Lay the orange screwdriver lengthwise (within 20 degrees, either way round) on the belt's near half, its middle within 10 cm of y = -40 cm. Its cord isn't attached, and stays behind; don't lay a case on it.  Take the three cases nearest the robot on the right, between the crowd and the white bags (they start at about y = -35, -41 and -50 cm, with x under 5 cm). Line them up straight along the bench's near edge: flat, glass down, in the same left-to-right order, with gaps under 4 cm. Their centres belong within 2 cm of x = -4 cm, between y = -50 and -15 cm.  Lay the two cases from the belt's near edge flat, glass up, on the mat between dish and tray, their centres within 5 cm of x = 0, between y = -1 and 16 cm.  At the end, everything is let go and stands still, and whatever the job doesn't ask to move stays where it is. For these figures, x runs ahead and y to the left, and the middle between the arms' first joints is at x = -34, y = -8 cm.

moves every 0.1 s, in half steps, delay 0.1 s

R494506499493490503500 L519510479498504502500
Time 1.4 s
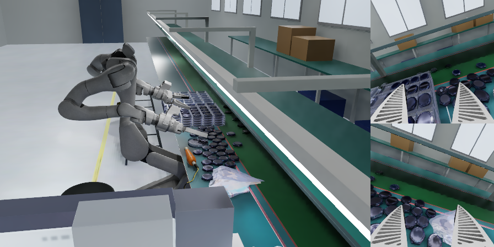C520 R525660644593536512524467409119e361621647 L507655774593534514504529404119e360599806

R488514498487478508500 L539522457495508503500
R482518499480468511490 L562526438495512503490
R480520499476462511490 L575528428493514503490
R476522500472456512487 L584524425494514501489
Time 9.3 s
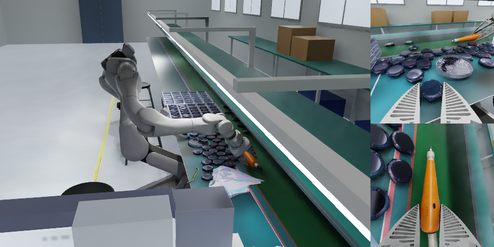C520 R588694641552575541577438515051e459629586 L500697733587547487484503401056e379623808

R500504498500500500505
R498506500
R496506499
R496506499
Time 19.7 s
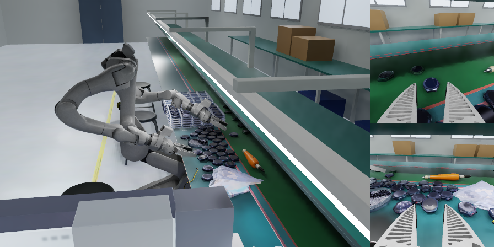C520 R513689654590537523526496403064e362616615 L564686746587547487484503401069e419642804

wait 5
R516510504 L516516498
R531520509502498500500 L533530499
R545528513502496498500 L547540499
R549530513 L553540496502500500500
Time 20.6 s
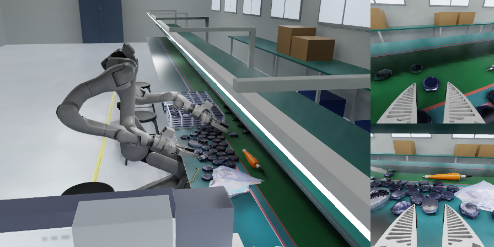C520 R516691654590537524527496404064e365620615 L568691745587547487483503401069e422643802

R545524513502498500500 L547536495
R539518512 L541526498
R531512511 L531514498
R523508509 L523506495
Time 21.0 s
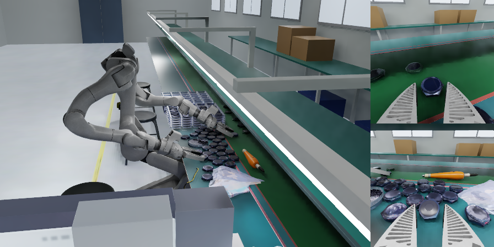C520 R524696656590537525528497404064e370628616 L576698745587547487483504401069e429645799

R513502508502498498460 L515500496500500500460
R505502505502498500460 L507500497500500500460
R502500502502500500460 L502502498500500500460
R502500502500500500460 L502504498500500500460
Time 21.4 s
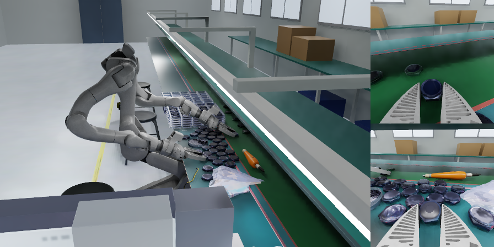C520 R526697657589537526529497404051e372631616 L578698744587547487484503401051e431645798

R502500500500500500460 L502502498500500500460
R498482500 L494482499
R494464499 L486460502
R488456496 L479452503
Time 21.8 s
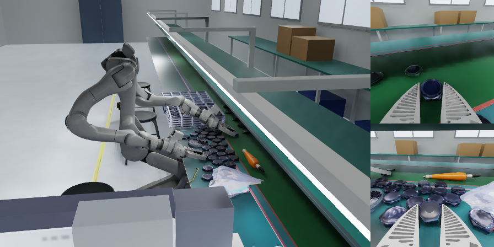C520 R526694657589536526529497404051e372630615 L578695744588547487484503401051e430645798

R486458496 L476458500
R490476497 L484476500
R494494497e493494507 L492496499
Re495500509 L496506501
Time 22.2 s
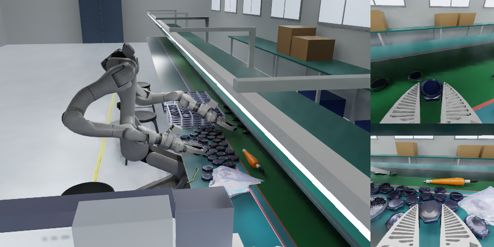C520 R524687657589536526529497404051e369626614 L575687744588546487483503401051e428644800

L496504501
L496504501
L498504502
hold
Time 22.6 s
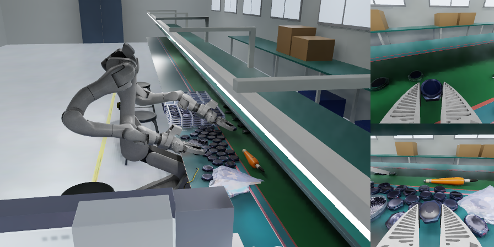C520 R524688657589537526529497404051e369626615 L575688744587547487483503401051e427644801

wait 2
R475502517496500514490 L469496504
R451502531492498529490 L436490507
R433512545491498533490 L398494505500498502490
R424524550491498533490 L378500508500494502490
R437536541495498523490 L362508506500490502490
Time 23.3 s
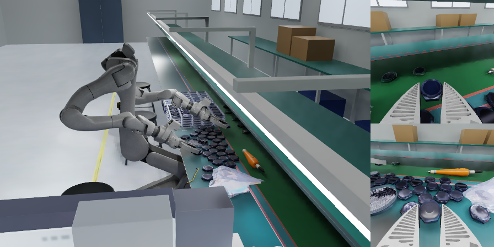C520 R514690663581554524530497405051e367623615 L562685747588546489486504401051e415642803

R457538530496498512490 L356512505500486502490
R477534517 L353514507500484502490
R489526508 L355514509500484502490
R500512502 L355516509498484502490
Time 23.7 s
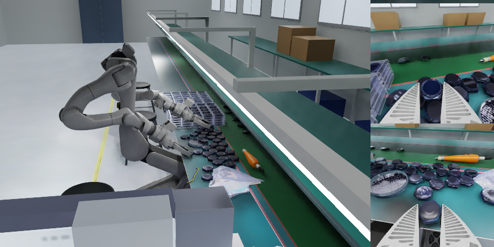C520 R506697668576561524531498405051e366622615 L535685750589546499496504400051e392637803

R502504500 L357516509498484502490
L369526509497486504490
L382536505497488504490
L410542505500492502490
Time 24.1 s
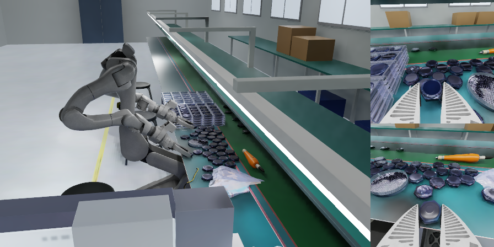C520 R506698668576561524531498405051e366622615 L509688753588547508507504400051e372626802

L434550507
L463540505
L482528499
R500502500500500500514 L494512497500500498515
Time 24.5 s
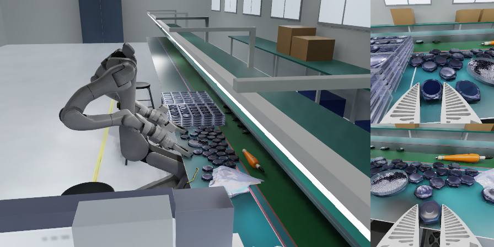C520 R506698668576561524531498405051e366622615 L498696754587548510510504401051e366622800

R500502500500500500510 L499502496500500498515
R500502502500500500509 L502498498498500498515
L504496499
hold
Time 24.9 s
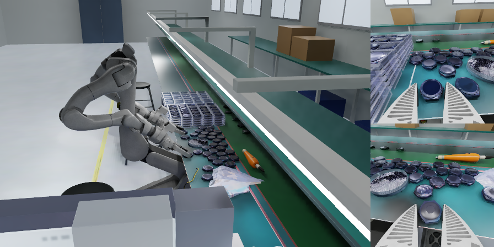C520 R506698668576561524531498405058e366622615 L497698754587547510510504401064e366622800

hold
hold
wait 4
R501484492500504498500 L496488499
R500468486500508498500 L492476499
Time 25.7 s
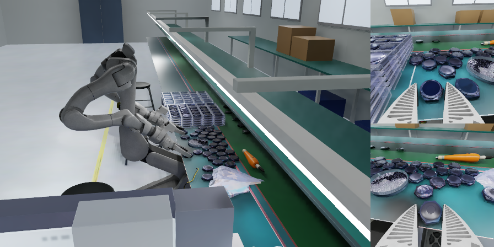C520 R506697668576560523531497405058e366622615 L497697754588547510510503401065e365621800

R507462467501522494500 L480466497
R514466447499532492500 L468466497
R528474421500550488500 L452462495
R539482403500562484500 L444458496
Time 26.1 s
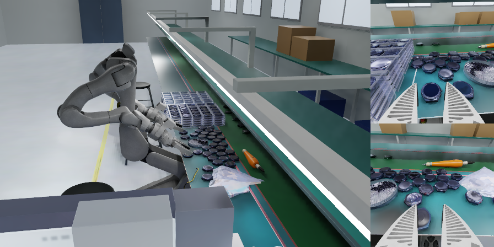C520 R508690660582556509513496401058e363621622 L494690753588546510510503401065e363616801

R546488395499566480505 L438464493
R548488396499566480505 L436470493
R543490415501556482500 L442476494
R536490433502546484500e540540611 L446480494
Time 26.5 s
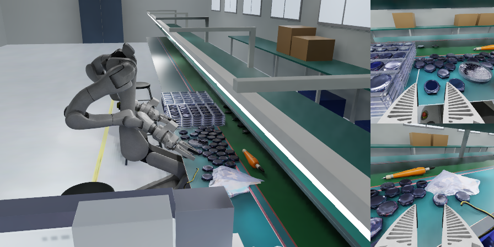C520 R516688639584545470469495405061e364627640 L483683752588546510510503401065e359605803

R521494465501526492500e526518572 L468490497
R508500489502510498500 L486498500
hold
hold
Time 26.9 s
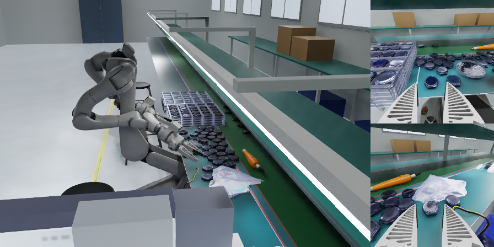C520 R520687633581541458454498411062e369631652 L478682751588547510510503401065e358600803

hold
L500498502
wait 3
R513514492500498500500
R526528486500494500500
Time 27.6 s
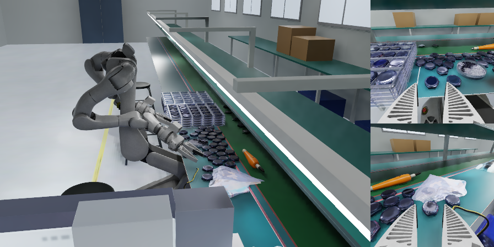C520 R520687632581541458455497411062e369632652 L477681752588547510510503401065e358600804

R537538483500492500500
R541540484500492500500
R536534487
R532526490
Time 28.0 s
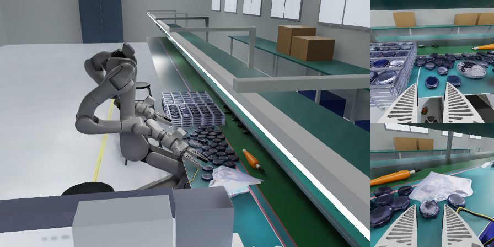C520 R526695628582541461458497409062e374637651 L477681752588547510510503401065e358600804

R525514494
R521506495
R510502497502498498460
R504502501502498500460
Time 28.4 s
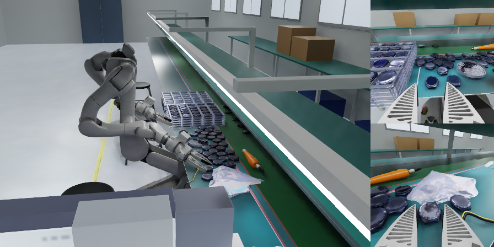C520 R531698627583541461459497409057e377641650 L477681752588547510510503401065e358600804

R500500502500500500460
R500500502500500500460
R500500500500500500460
R500478500
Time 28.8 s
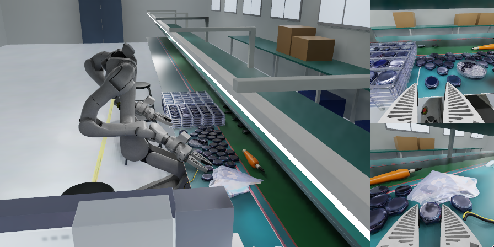C520 R531698627583541462459498409052e377641650 L477681752588547510510503401065e358600804

R500458502
R498450502
R496452499
R498470498
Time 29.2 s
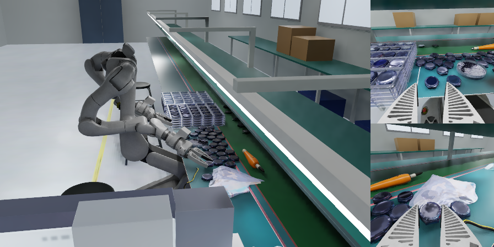C520 R531691627583541462459498409052e377640650 L477681752588547510510503401065e358600804

R498488498
hold
hold
hold
